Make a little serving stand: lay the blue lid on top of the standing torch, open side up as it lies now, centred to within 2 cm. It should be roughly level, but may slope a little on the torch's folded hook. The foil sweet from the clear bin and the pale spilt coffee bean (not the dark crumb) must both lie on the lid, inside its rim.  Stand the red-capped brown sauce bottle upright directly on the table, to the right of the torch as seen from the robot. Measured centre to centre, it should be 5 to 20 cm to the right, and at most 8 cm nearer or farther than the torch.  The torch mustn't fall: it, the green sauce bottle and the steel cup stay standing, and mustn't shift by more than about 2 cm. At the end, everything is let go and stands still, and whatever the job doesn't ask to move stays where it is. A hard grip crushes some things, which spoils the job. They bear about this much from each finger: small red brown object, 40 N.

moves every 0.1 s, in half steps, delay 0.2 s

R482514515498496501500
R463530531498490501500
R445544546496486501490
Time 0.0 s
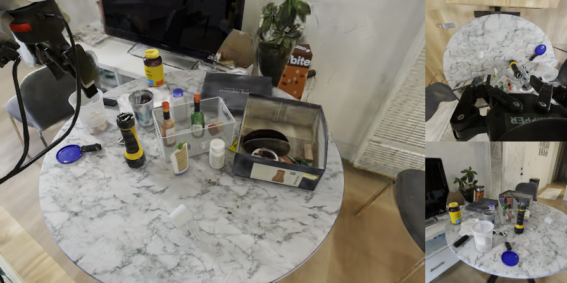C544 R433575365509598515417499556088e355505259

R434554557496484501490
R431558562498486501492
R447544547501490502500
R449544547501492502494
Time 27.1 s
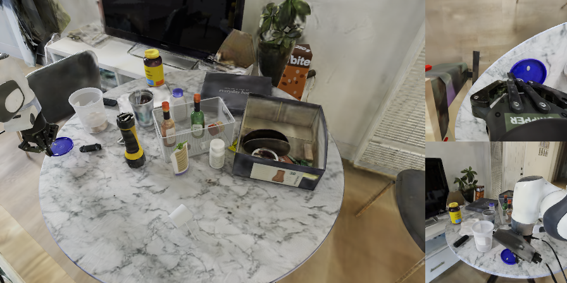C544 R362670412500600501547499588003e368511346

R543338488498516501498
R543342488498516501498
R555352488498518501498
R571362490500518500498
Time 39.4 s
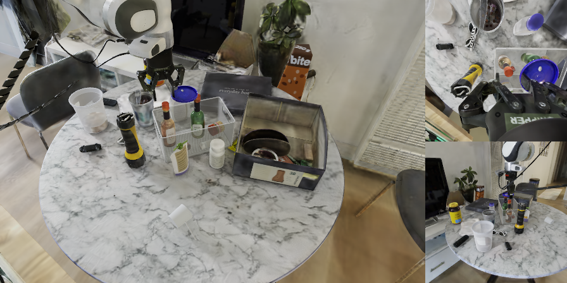C544 R457632437499600499593502536054e395514350

R512546510
R513540512
R516534513
R516532513
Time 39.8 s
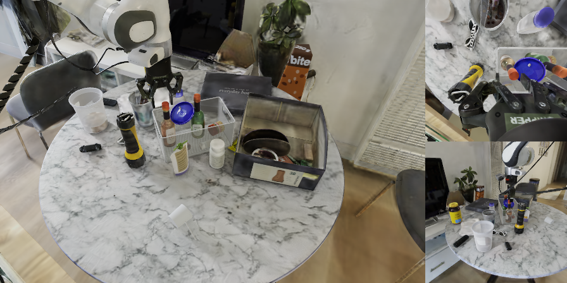C544 R456638436499600498594502535054e394515352

R516534513
R516534513
R515536511
R515530511
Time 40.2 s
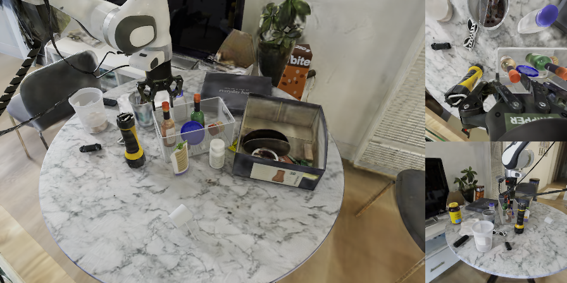C544 R456640436499600498594502535054e395517353

R515524511
R516520513
R516516513
R514514510
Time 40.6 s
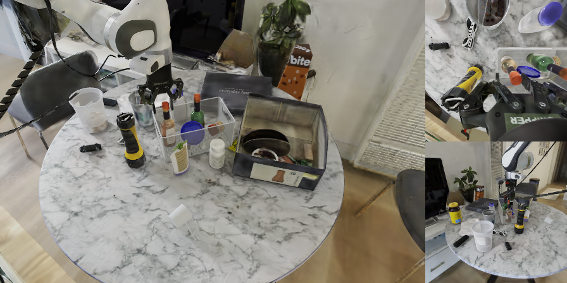C544 R456643436499600499594502535054e395518354

R510510509
R505504509
R504500509
R501498508
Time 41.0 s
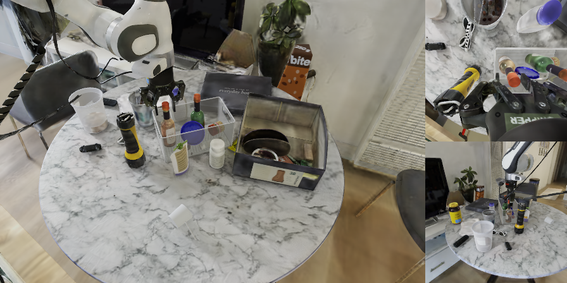C544 R457645437500600500594500535054e395519355

R501498504
hold
hold
hold
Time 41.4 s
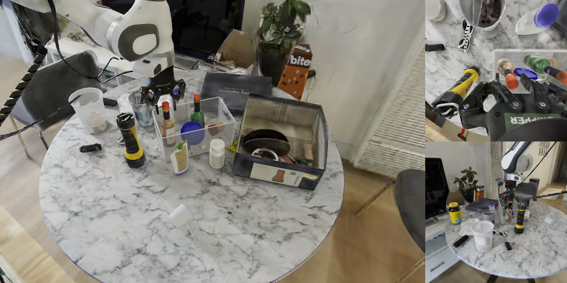C544 R458645438500600500593500536054e396519355

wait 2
R497498499498500501460
R497498499498500501460
R497498499498500501460
R497500497498500501460
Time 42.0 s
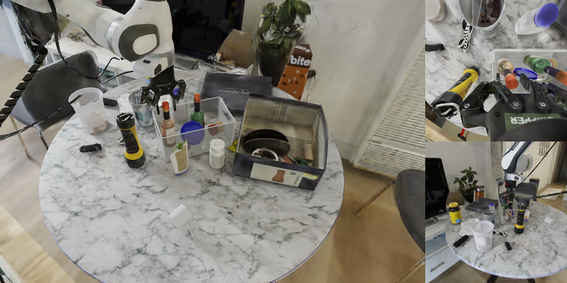C544 R458645438500600500593500536046e396519355

R499500498498500501468
R499500498500500500476
R499500498500500500476
R499500498500500500476
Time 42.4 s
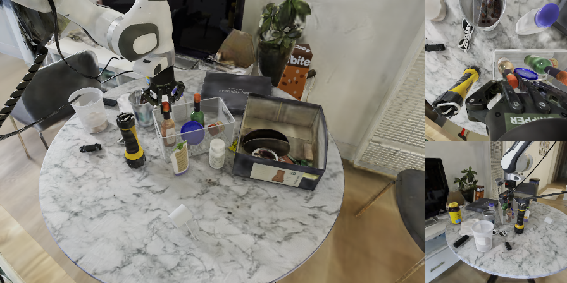C544 R458645438500600500593500536024e396519355

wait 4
R499476498
R499454498
R499410498
R502370499
R503334497
R502316495
R499360492
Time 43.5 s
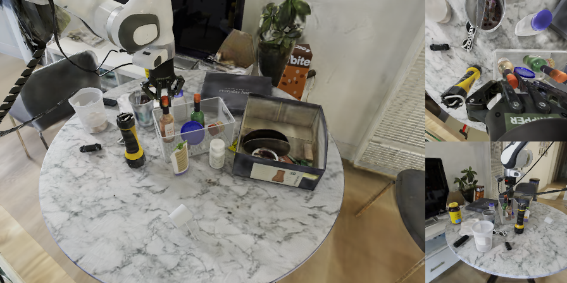C544 R458637439498600499593502537024e396517353

R498364490
R500366487
R500372461498490494490
R500378436500478494490
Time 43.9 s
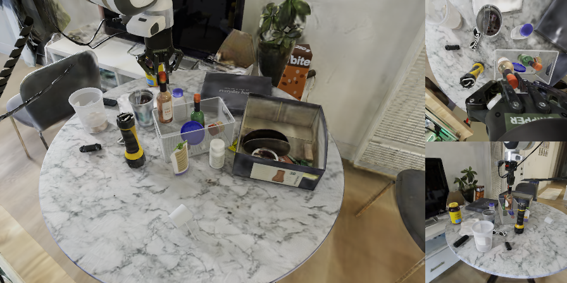C544 R458616439497600500593502537024e395509345

R496416410500468496490
R492454392501460497490
R486482401500464500490
R484498399502462499490
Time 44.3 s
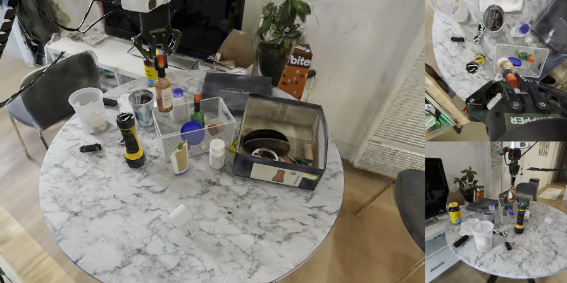C544 R459601433499600499589501546024e395504336

R484502401505458496490
R488500417507464495490
R489498412507462497490
R489496408507458497490
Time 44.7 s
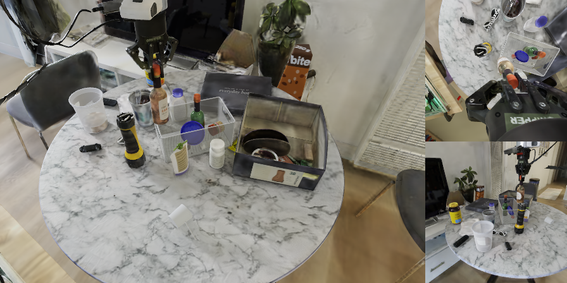C544 R457602419498600496578503562024e395498326

R493494419509464496490
R492500415509462496490
R490508412510460498490
R491510420509464496490
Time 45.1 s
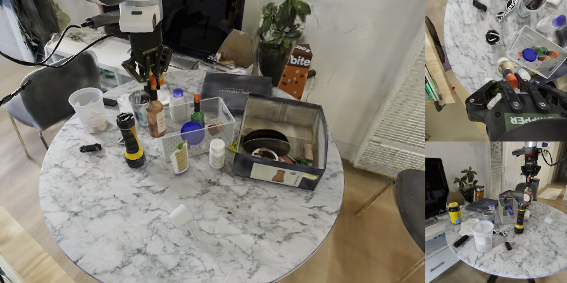C544 R457603407499600496566504575024e395495316

R492530428509468496490
R493548441509472496490
R493564447509474496490
R495548463507482497490
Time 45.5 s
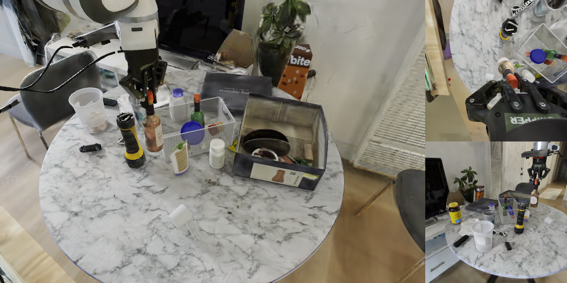C544 R456607396498600496552504585024e395493308

R498554477507488495490
R502562493507492495490
R506578500507494495490
R507566502507496495490
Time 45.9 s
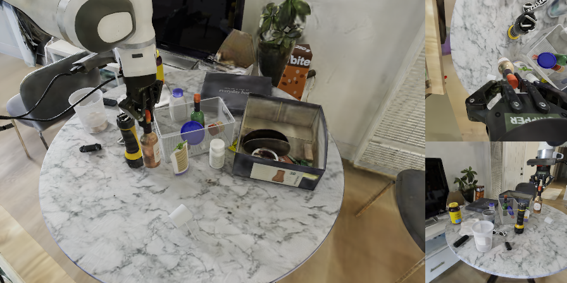C544 R454617390498600497545504589024e395493307

R508572505505498496490
R509570507507500497490
R508570510507500497490
R509564507506500498490
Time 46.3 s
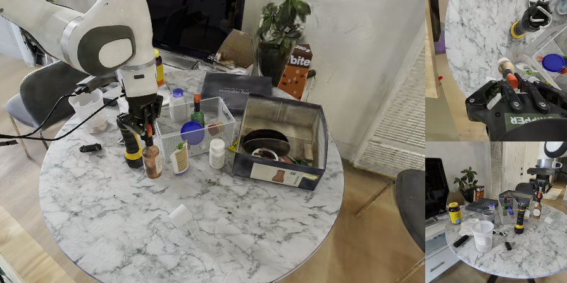C544 R454628389499600497544503590024e396495314

R507544508505498496490
R506534511505498496490
R505526513507498497490
R503522514507498497490
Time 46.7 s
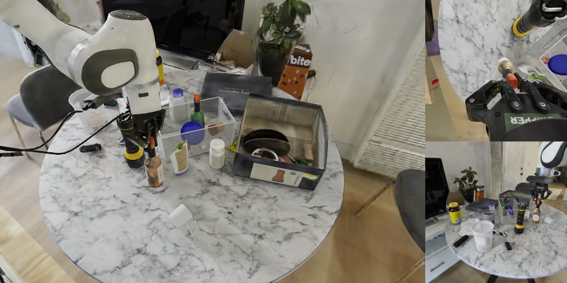C544 R455638389499600497544504590024e396497322

R504518511507498497490
R506516511507500495490
R507514508507500495490
R507514508507500497490
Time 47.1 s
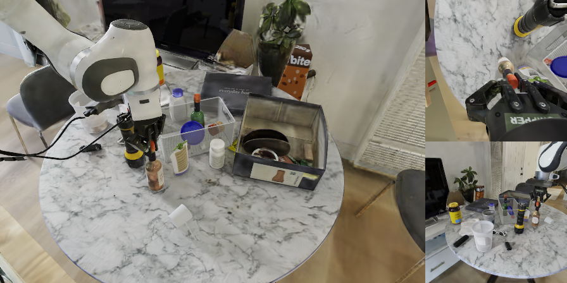C544 R454642389498600497544503590024e396499326

R507514508507498497490
R507510508506498498490
R507504508505498496490
R507500508505500496490
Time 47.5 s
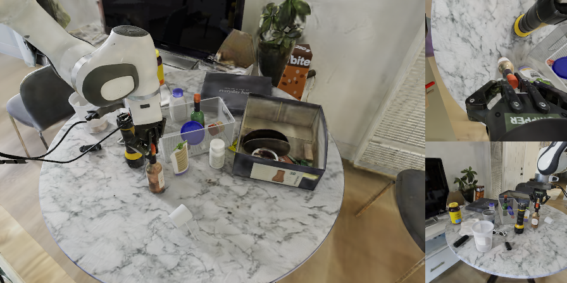C544 R454645389498600497544503590024e396500328

R507500508505500496490
R507500508505500496490
R507500508505500496490
R507500506
hold
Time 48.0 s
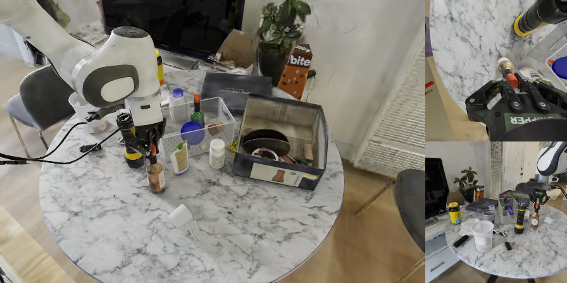C544 R455646390499600498544502590024e396500329

hold
hold
R497498497
R497498497
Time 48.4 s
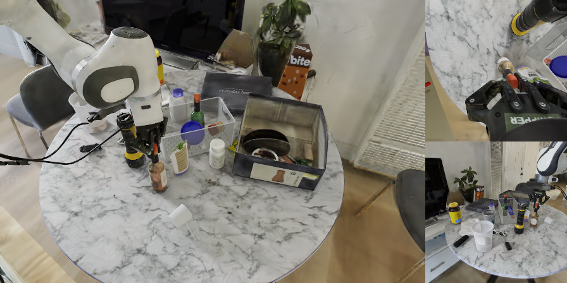C544 R455646391500600499544501590024e397500329

R497498497
R497498497
R497498497
R497498497
R497498497
R497498497
R497498497
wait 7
R501498502500500500520
R501498502500500500520
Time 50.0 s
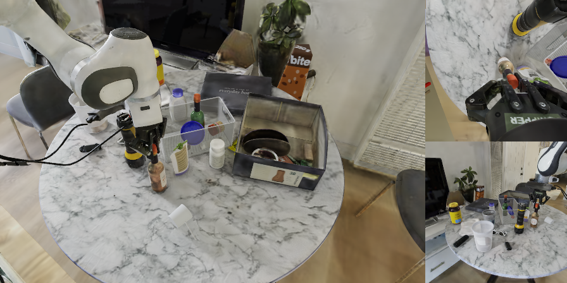C544 R455646390500600500544500590024e396500329

R501498502500500500520
R501500502500500500513
hold
hold
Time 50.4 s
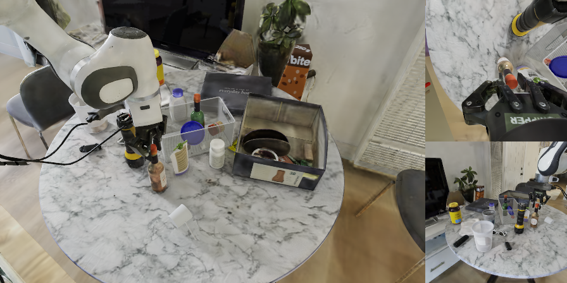C544 R455645390500600500544500590042e396500328

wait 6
R500476500
R500450500
R503408507500498500500
R506370517500498500500
R513384546503492501500
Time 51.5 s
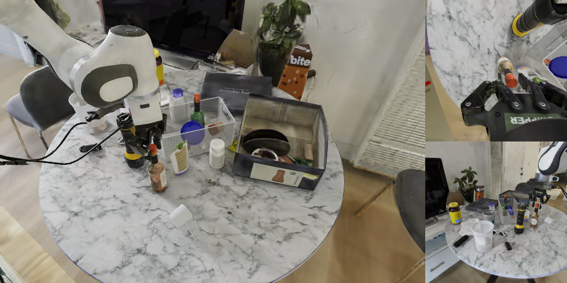C544 R455643390500600499543500590044e396499327

R519414568503488501500
R524450581500484500500
R529482589497480499495
R531500600496478500495
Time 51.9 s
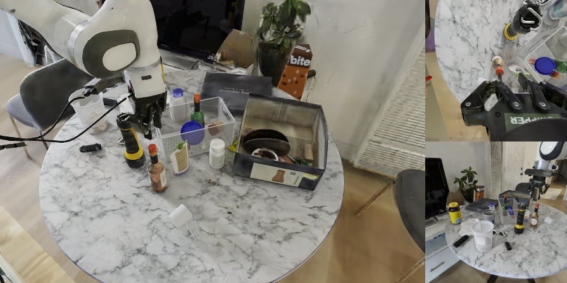C544 R457628396500600502538499592044e396496319

R534510607496478500500
R535514611496478500500
R538514612496478500500
R539512611496478500500
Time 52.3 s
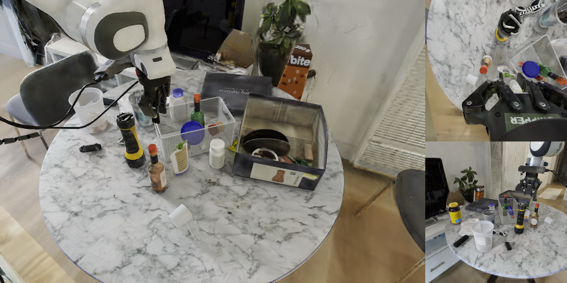C544 R460625409500600502527498596039e396499327

R541512611498478501495
R541514611498476501495
R539518609498476501500
R535542598498480501500
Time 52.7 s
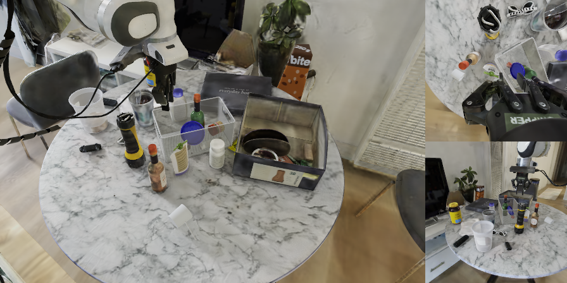C544 R464626423501600502515498599036e397505338

R529566589498484501500
R523576573497488503500
R517590551497492503500
R511592536
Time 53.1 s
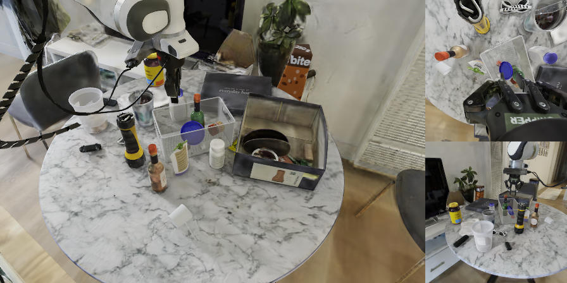C544 R468630435501600502505498600034e400513347

R507576525
R505568524
R504560522
R502554523
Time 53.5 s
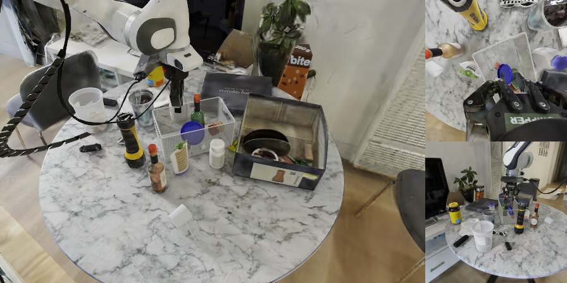C544 R469642437500600499502501600034e403521354

R504540522
R503536520
R503532520
R503532520
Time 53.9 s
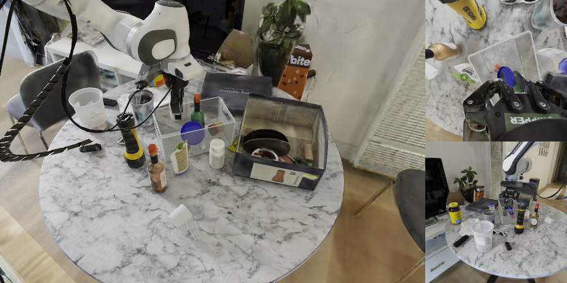C544 R468648438499600499502501600034e404524357

R503532520
R505532519
R505532519
R504532518
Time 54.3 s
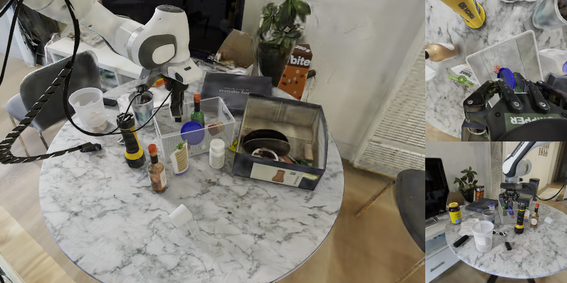C544 R468651438499600499502501600034e404525358

R503526518
R503520518
R503514520
R505510519
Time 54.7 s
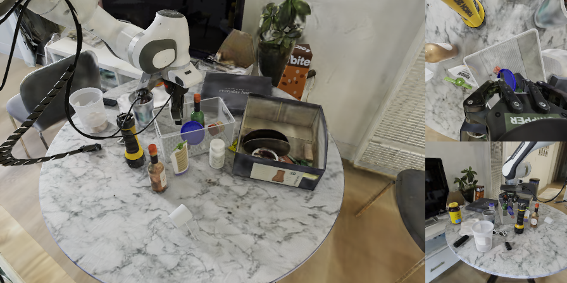C544 R468654438499600499502501600034e405527359

R504510518
R503510514
R502508510
R502506506
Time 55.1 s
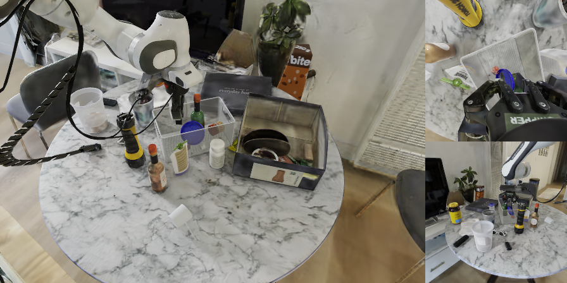C544 R468655439500600500502500600034e405528359

hold
hold
hold
hold
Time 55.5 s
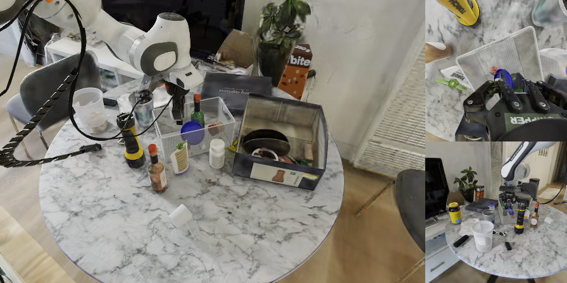C544 R469656440500600500502500600034e405529360

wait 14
R499502498
R499508498
R499514498
R501518497
R503522497
R506526498
R506530498
R506530500
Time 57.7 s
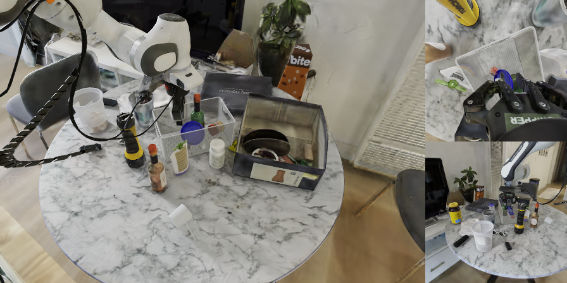C544 R469657440499600500502500600034e406529360

R507530502
R508530504
R508528504
R508528505
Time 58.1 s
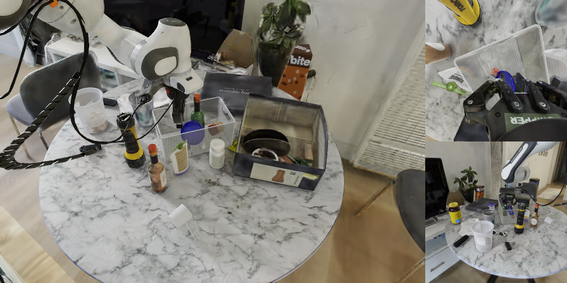C544 R468660439499600500502500600034e406530361

R508530505
R509528507
R509530507
R509530507
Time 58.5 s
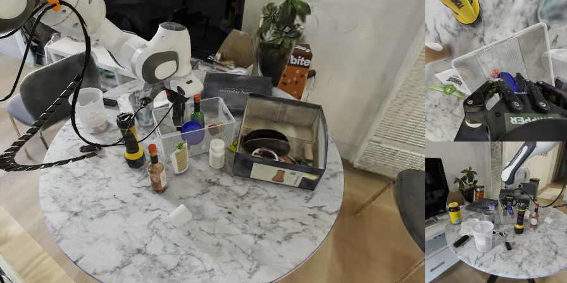C544 R468662439499600500502500600034e407532361

R510528509
R510524509
R511518511
R511514511
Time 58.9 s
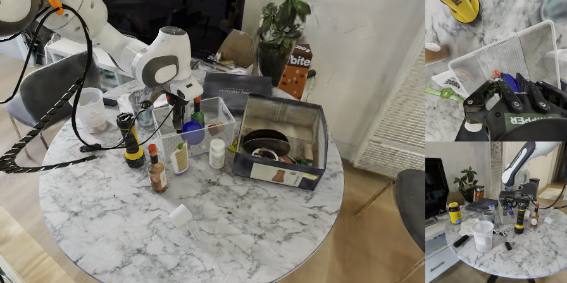C544 R468665438499600500502500600034e407533362

R511510513
R511510511
R511512511
R508512510
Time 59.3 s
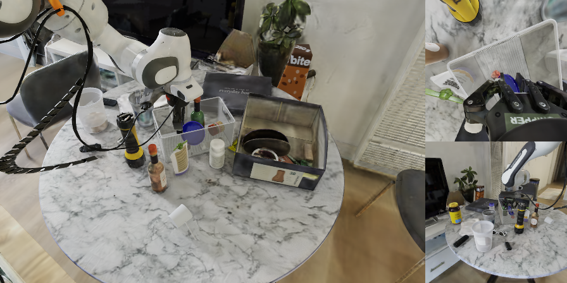C544 R469665439499600500502500600034e407533362

R507510506
R504506505
hold
hold
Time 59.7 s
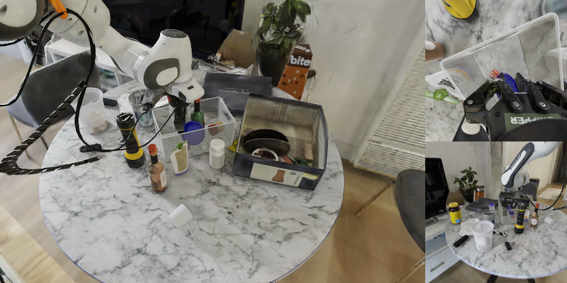C544 R470667440500600500502500600034e408535363

R498496501
R497496499
R497498497
R497498497
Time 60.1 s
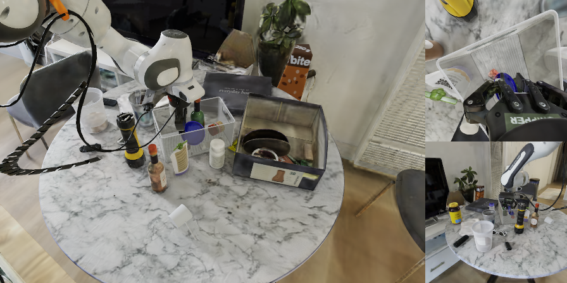C544 R470667440500600501502499600034e408536363

R497498497
R497498497
R497498497
R497498497
R499498496
R499498496
R499498496
R499498496
R499498496
R499498496
R499498496500500500466
R499498496500500500466
R499498496500500500469
R499498496500500500479
R499496496500500500488
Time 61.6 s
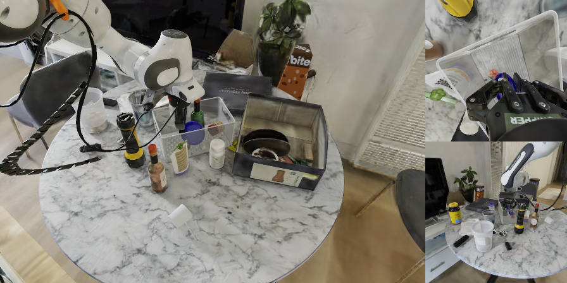C544 R470667440500600501502499600017e408536363

R499496498500500500491
R499496498500500500491
R500498500500500500491
hold
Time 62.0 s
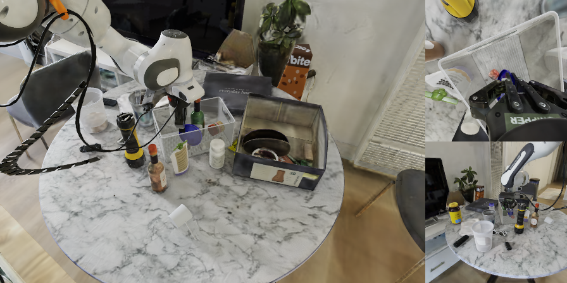C544 R470667440500600501502499600009e408535363

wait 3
R499490498
R499480498
R500460494
R498446490
R500454487
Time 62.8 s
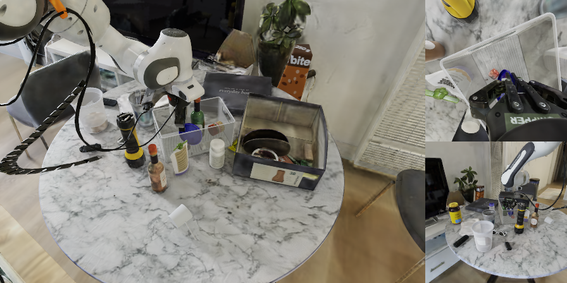C544 R470666440500600501503499600009e408534362

R499470485
R501486485
R501498485495498498491
R501500487495498498491
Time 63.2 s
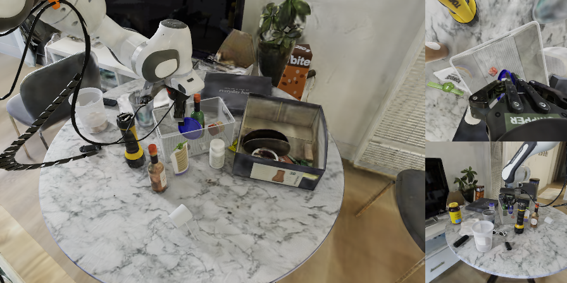C544 R469660440499600503503497600009e407530360

R503500490495498498491
R504498494
R503496497
R502498499
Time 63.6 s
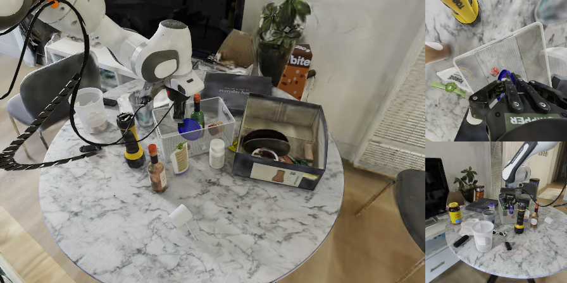C544 R469660439499600502503498600009e407530360

R502498499
hold
hold
hold
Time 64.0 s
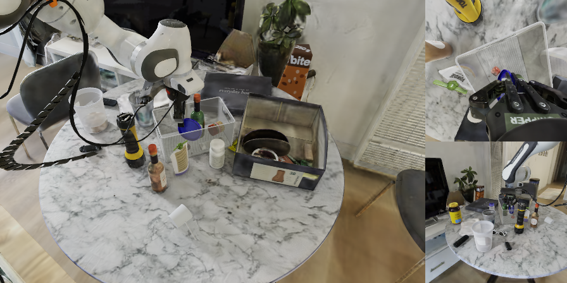C544 R470659438500600501502499600009e406530360

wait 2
R501472502
R501442502
R500398500
R497364499
R488346496493494498491
R478340491486488497492
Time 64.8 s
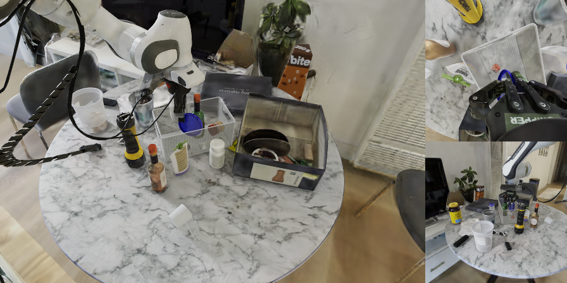C544 R470651439500600500502500600009e405526358

R464360490476480492491
R457382493468476489491
R452416492465472485491
R454442492462470484491
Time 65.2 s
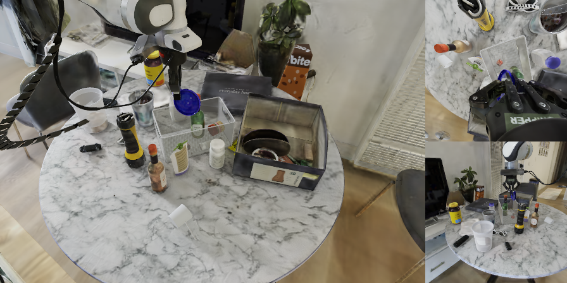C544 R467627436502600491495509599009e401517351

R455464487460468485491
R456476485460468485491
R455484483461468487491
R455492483461466487491
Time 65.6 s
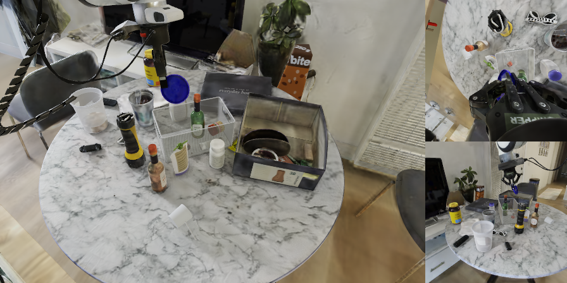C544 R459616432512595472482530594009e395514350

R453498483461464487491
R454504485459464488491
R451508484460462489491
R451512484460462489491
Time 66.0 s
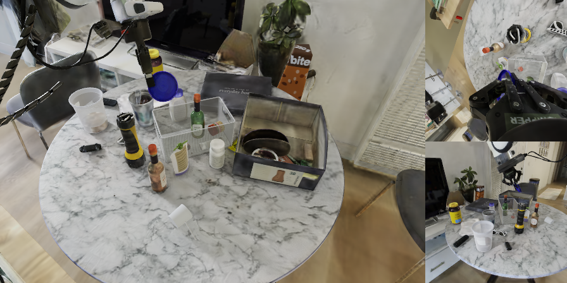C544 R451612426525586455472551581009e390514352

R451512482458462490491
R447514479458462490491
R445516478459462492491
R444516476457462493491
